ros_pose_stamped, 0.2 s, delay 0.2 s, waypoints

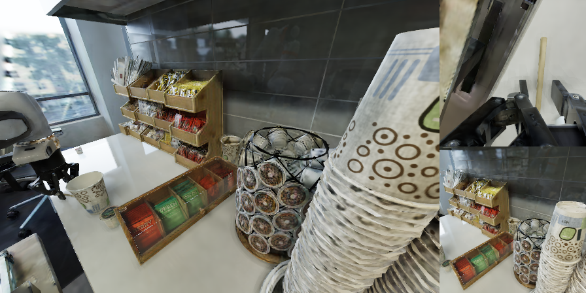R 267 209 15, -2 -1 -100, 91 41 -2, 32. Camera 251 -486 414, 70 53 -47, 59 -81 -2
pose: {position: {x: 0.2672, y: 0.2087, z: 0.0145}, orientation: {x: -0.544, y: -0.839, z: 0.010, w: 0.006}}
gripper: {position: 0.0322}

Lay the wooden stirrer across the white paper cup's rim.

pose: {position: {x: 0.2712, y: 0.2066, z: 0.0045}, orientation: {x: -0.542, y: -0.840, z: 0.000, w: -0.004}}
gripper: {position: 0.0319}
